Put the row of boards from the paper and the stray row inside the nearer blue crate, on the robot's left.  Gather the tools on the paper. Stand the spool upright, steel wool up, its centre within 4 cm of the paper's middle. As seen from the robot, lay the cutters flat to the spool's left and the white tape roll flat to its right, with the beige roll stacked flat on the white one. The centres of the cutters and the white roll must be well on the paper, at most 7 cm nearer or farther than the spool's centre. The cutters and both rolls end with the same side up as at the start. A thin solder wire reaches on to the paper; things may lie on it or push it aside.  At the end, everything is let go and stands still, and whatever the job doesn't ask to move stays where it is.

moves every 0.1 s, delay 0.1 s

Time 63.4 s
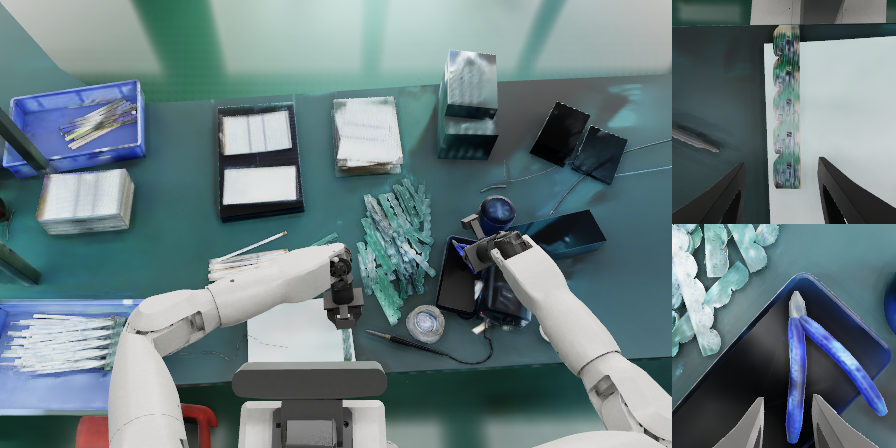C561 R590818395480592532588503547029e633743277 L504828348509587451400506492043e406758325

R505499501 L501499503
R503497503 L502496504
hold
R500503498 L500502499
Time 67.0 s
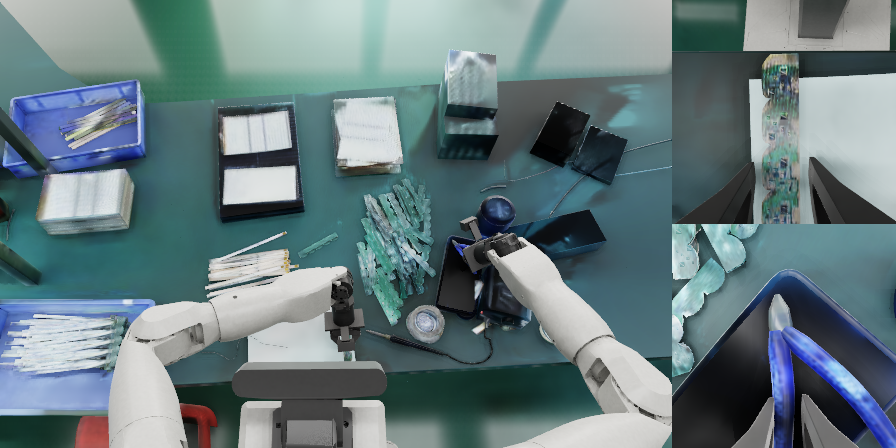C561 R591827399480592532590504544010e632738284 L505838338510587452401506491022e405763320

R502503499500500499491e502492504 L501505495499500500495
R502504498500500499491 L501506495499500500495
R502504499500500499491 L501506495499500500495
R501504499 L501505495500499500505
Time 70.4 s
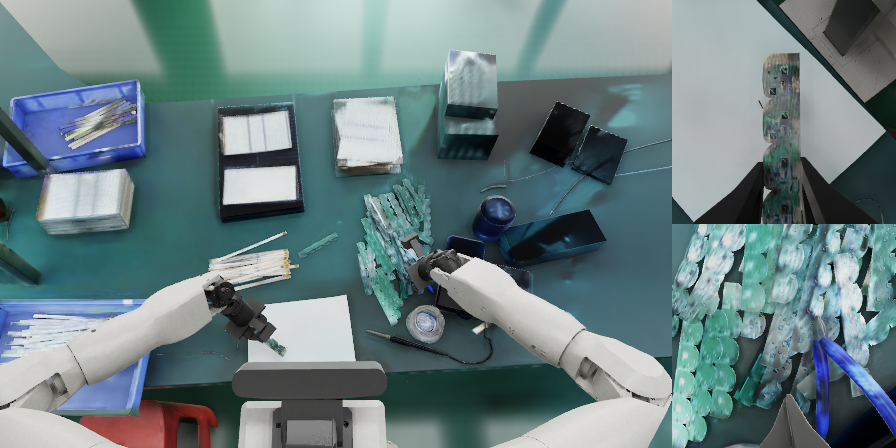C561 R549824381478594528584503555000e630737290 L448821339542587475446502416022e349741285

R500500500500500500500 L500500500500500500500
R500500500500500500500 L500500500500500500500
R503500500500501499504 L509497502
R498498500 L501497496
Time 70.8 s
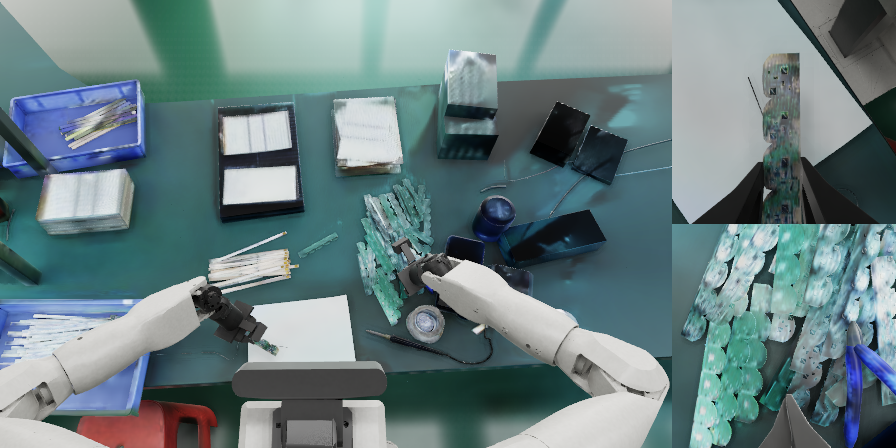C561 R547823382478593529583502555000e629737292 L446821339543587478451502413022e346740281

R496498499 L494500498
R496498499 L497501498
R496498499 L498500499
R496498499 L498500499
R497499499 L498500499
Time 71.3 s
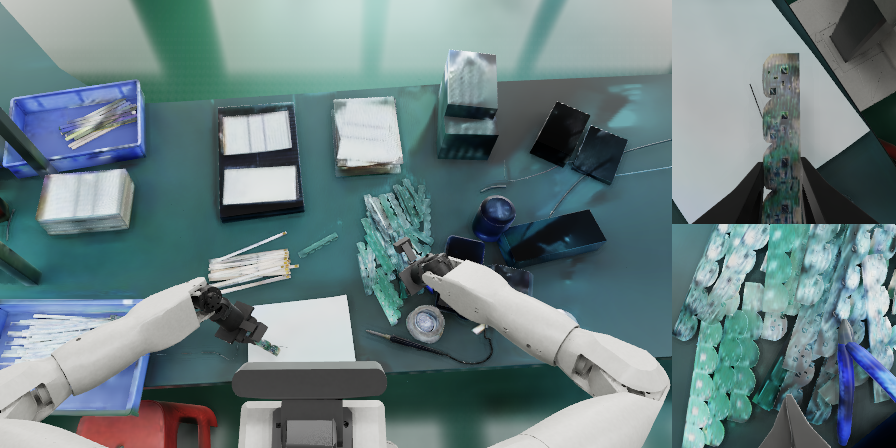C561 R547823382479593530583502555000e629737292 L446821338544587478452502413022e345739281

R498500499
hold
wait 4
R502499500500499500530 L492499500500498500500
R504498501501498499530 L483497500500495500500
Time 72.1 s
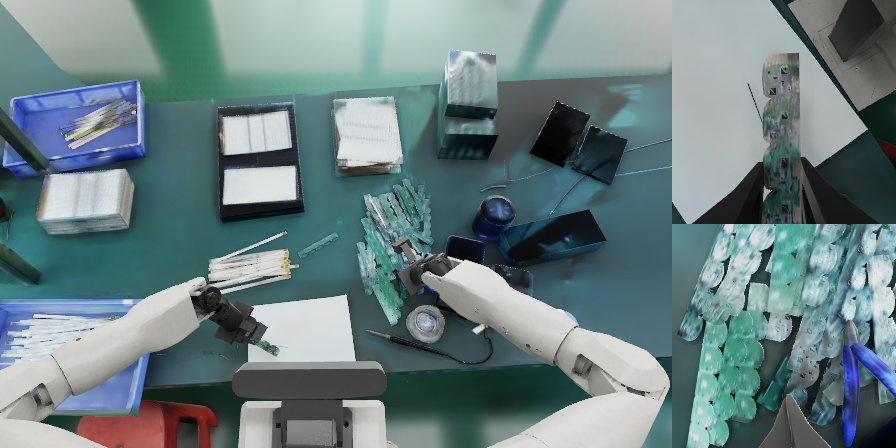C561 R546823381477593529583503556008e629736292 L445821338543587478452501412022e344738279

R507497502501496497522 L471496500500491500500
R509496503502495497500e503486505 L464495499499488501500
R510495504502494497500e504484505 L462494497499486501500
R512491508504494496500 L462494497499485500500
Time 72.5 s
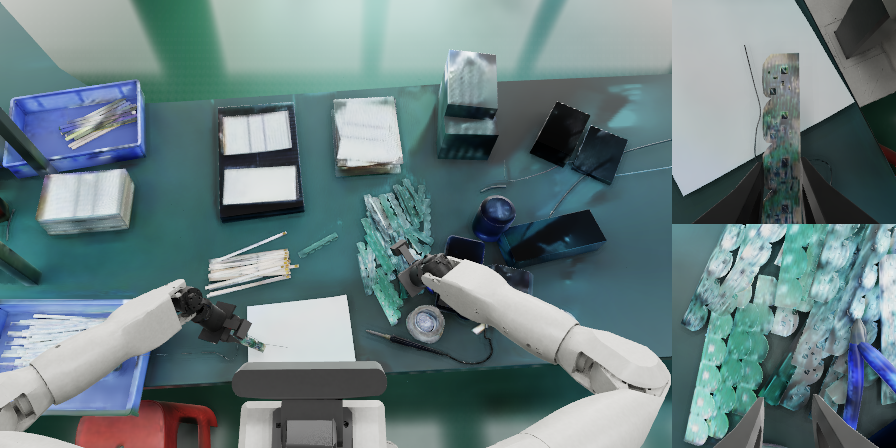C561 R547824379478594526578501562029e630734293 L432819339546587484467501406022e339732272

R511489511504494495500 L463494496499483500500
R510492507503493495500 L462495496499482501500
R510496502502493496500 L463494496499482501500
R511497503503493496500 L464494497499481501500
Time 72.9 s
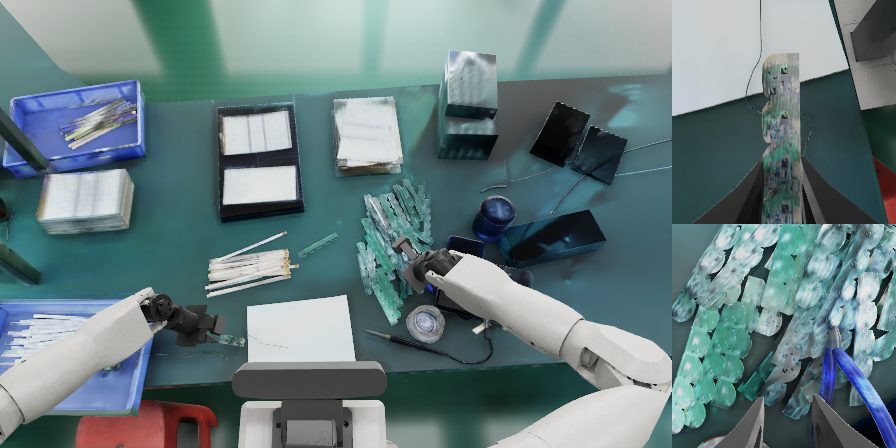C561 R549820383480594529573494568029e630730294 L419817338548587494487500401022e334724263

R511497503503493495500 L465494497500481501500
R509496505503493496500 L466495496499481500500
R508495505503493496500 L467495496499481500500
R509496505503493496500 L467496497500481501500
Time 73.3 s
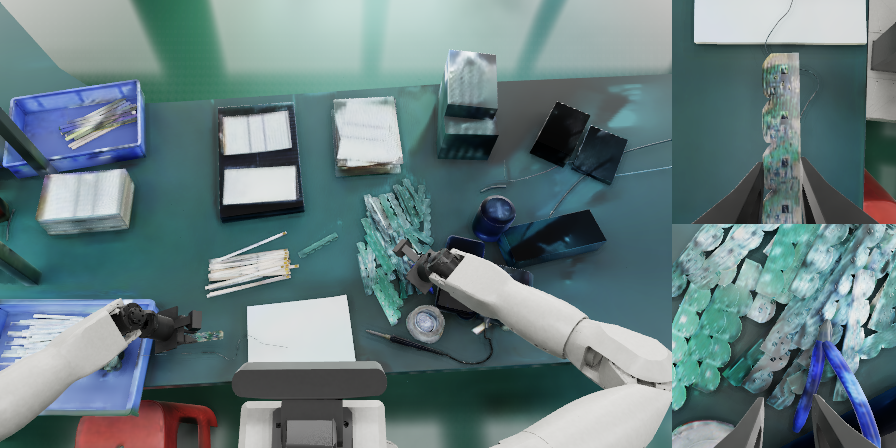C561 R552820383483594530564488576029e631728294 L406815338548588507515499401022e331714253

R509497504503494496500e502502495 L468496497500481501500
R509496505503494496500e502503494 L469497496500481500500
R509499503503494496500 L469498496500481500500
R510505496500493496500 L469498496499481500500
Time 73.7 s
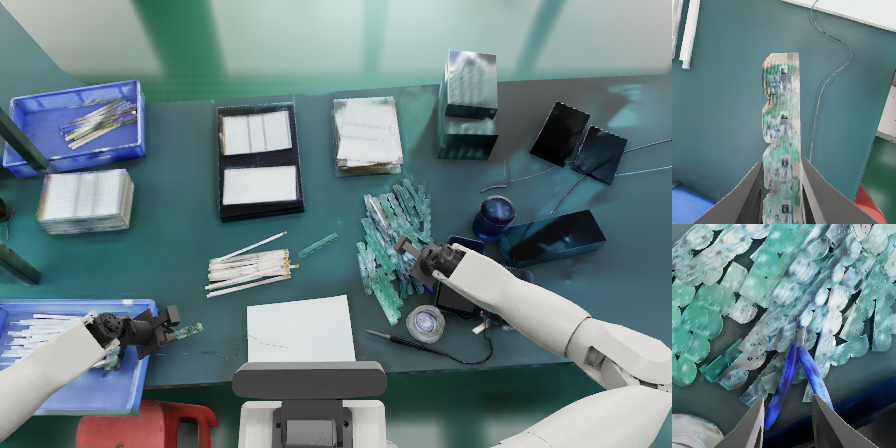C561 R555818386485593533555480581029e632727294 L391813339543588522545500411022e329705245

R510502500502493496500 L469498497499481500500
R509497505503493496500e502501495 L469498498500481501500
R509494509504493496500e502503495 L468500498500481501500
R509498505503493496500 L468501497500481500500
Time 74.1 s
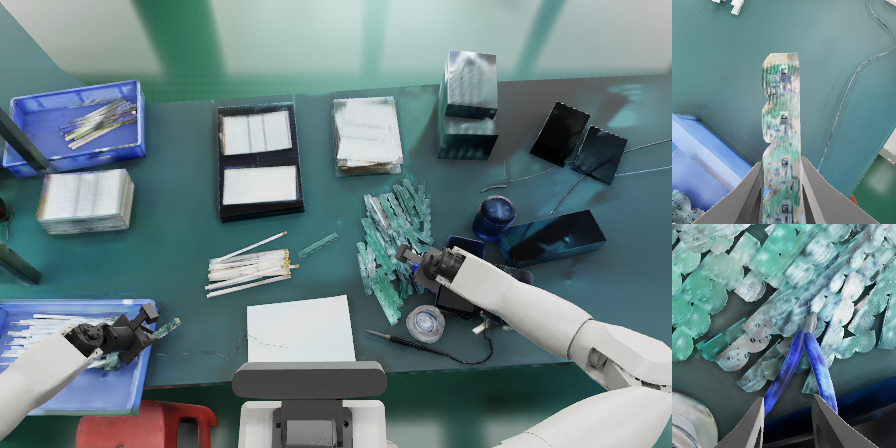C561 R557818386486593533546476586029e632727293 L381813338537588531565500424022e329700241

R511505498501493496500 L468501498500481500500e500483494
R512504499502493496500 L466501499500481501500e500483495
R512499505503493496500e502503494 L462502497500479500500e501484495
R512496508503494496500e502505493 L459505492499478500500
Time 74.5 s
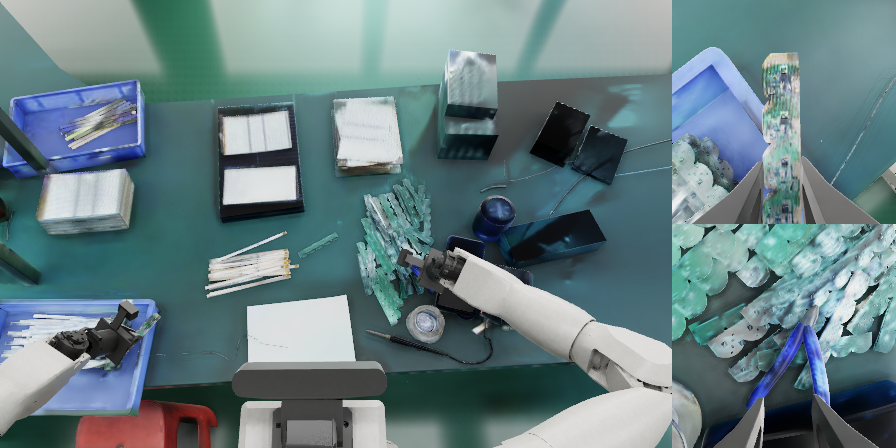C561 R560819385488594533533472590029e633727292 L368812339527587541584500446022e329694237

R511500506503495496500 L458505492499480501500
R511508497501495496500 L463500499501482501500
R510507497500496498500 L464499502502483500500
R509501502501497499500 L463499502501484500500
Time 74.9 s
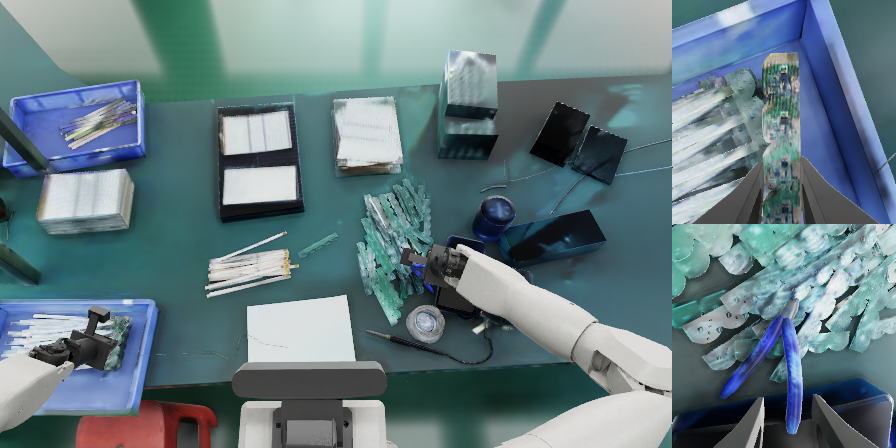C561 R563820386489593535525469591029e633727291 L352814336514588545595500470022e329691235

R508499504e501506494 L461500501501485501500
R505499503e500508494 L461499501501486501500
R503501501 L463499501501487500500
R503509493 L462502501501492500500
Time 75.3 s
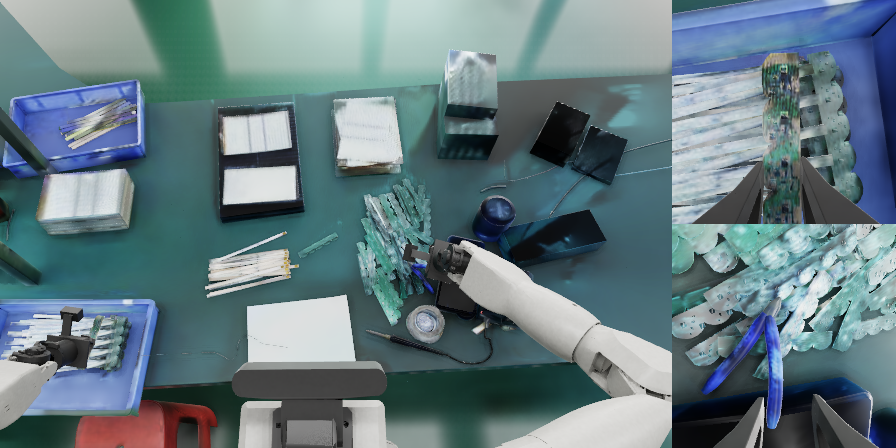C561 R563816390488592538524465591029e634728290 L339815336506588547599500487022e330689234

R503506495 L464504502501496501500
R503501499 L477503501
R503500501 L484507501
R502500500 L489512501
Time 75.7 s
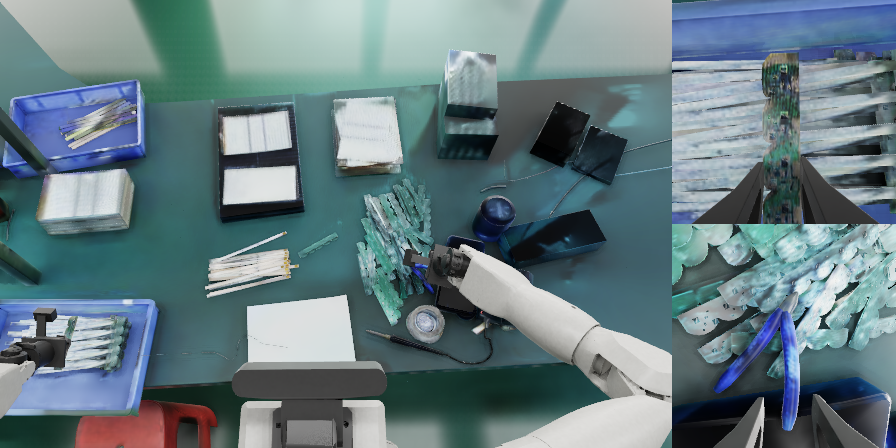C561 R564819388489593536524467591029e634729289 L326815336501588547600502494022e330690234

L486514501
L489511500
L495510502
L498510502
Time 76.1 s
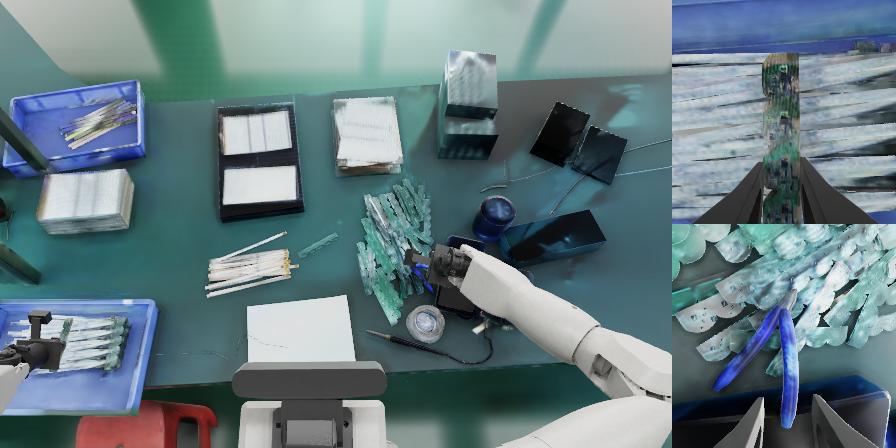C561 R564819388489593536524467591029e634729289 L321819335501588547600502494022e329692235

L499511502
L500510500
L500509501
L500506501
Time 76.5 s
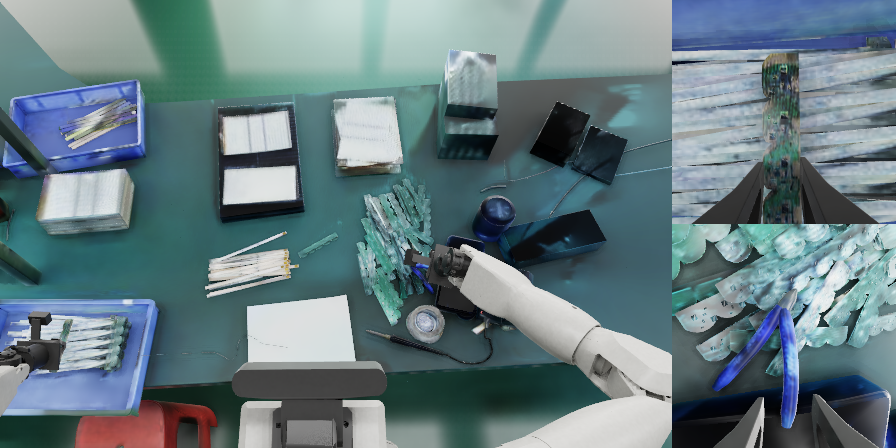C561 R564819388489593536524467591029e634729289 L319822336501588547600501494022e329694236

L501507502
L501508501
L501506501501501499519
L503504501500501499519
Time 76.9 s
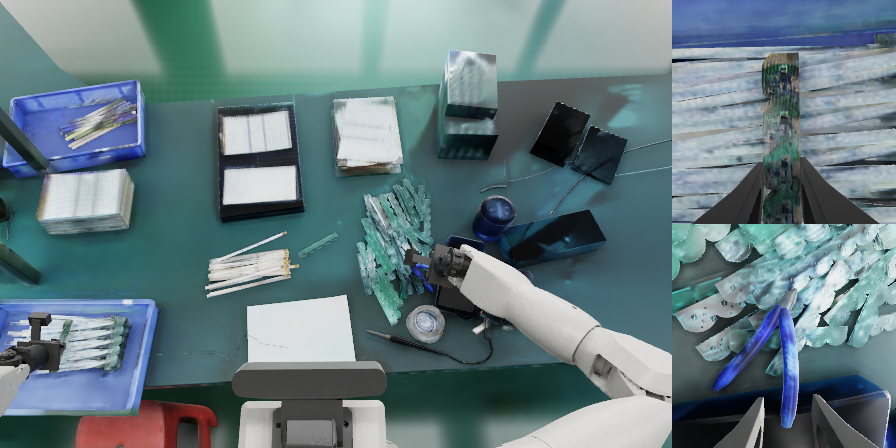C561 R564819388489593536524467591029e634729289 L318824336502588548600501494027e329695237

L502502501500500500513
L502502501
L503502501
L503502501
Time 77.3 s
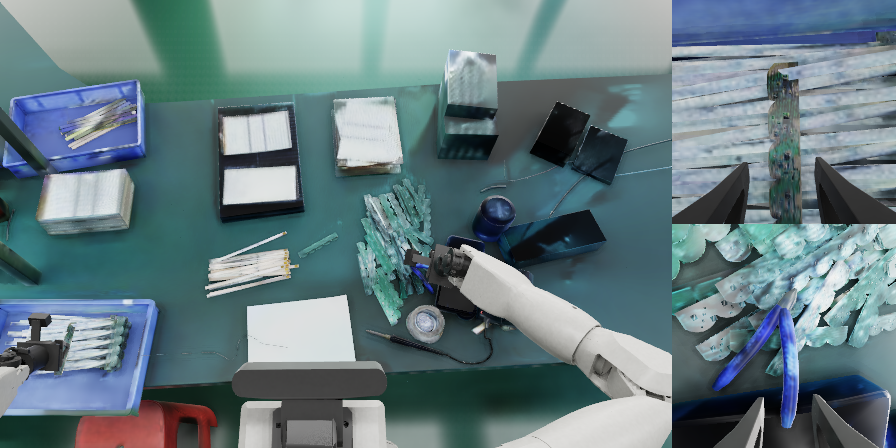C561 R564819388489593536524467591029e634729289 L318824336502588548600501494040e329696237

L503501501
L502501501
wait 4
R502508504499501499500 L500491500
R504515507498501498500 L501483500
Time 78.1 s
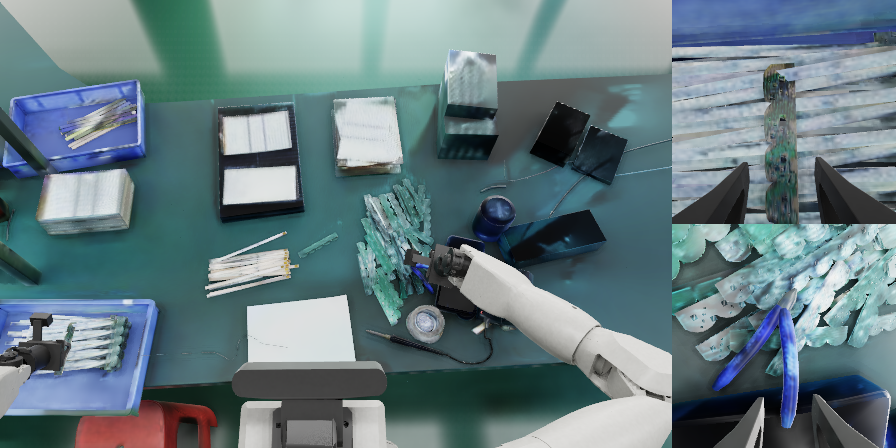C561 R565819388489593536524467591029e633729290 L319825336502588548600501494040e329696237

R504523510498502498500 L505474499
R498525509497501499500 L504469500
R496523506 L504473500
R497516504 L508483499
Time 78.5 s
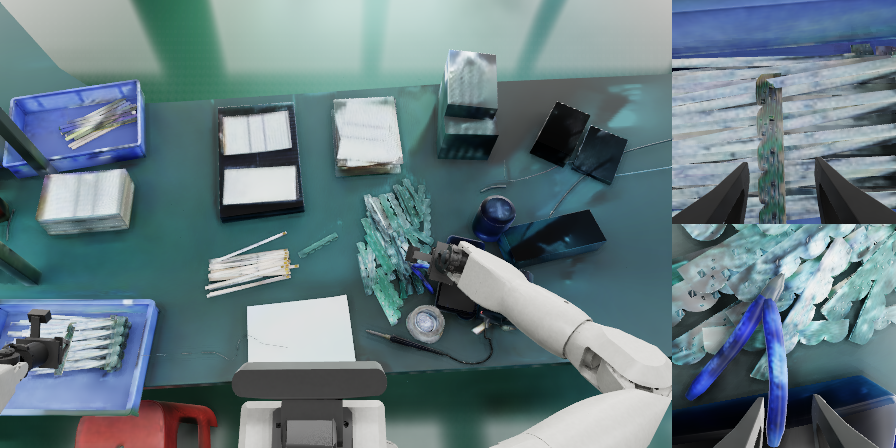C561 R567827392493594534526469591029e631732293 L322815336502588548600501493040e329691234

R497510503e495511501 L510489499
R498507502e496510500 L512492499
R497509499 L509492499
R497509497 L506492500
